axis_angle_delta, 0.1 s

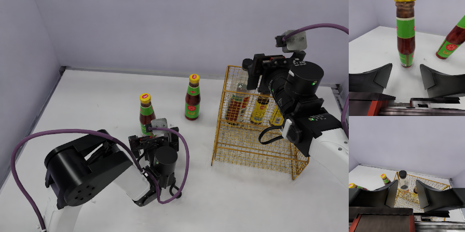R 462 -172 313, 98 21 -5, 21 -98 0, 54. L 396 124 63, 93 35 -6, 35 -94 -1, 83. Camera -107 -1 777, 64 7 -77, 10 -100 0

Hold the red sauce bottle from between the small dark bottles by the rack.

right gripper: 5.4
left position: 0.1 0.1 -0.1; rotation: 0.49 0.84 0.23 0.3; gripper: 8.4
